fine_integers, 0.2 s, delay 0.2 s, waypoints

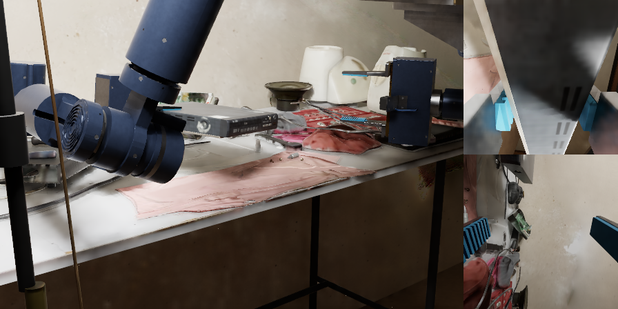R 298 -84 146, 87 49 0, 0 0 100, 85. L 439 234 121, 11 -99 -12, 2 -12 99, 34. Camera -616 924 394, 76 -60 -26, -62 -79 0
29811,-8395,14624,9215,15698,15750,8471,43873,23366,12108,16890,1065,786,3442

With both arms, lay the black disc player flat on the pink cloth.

29801,-8372,14622,9291,15743,15822,8558,43345,23018,11308,18177,-864,-1333,0
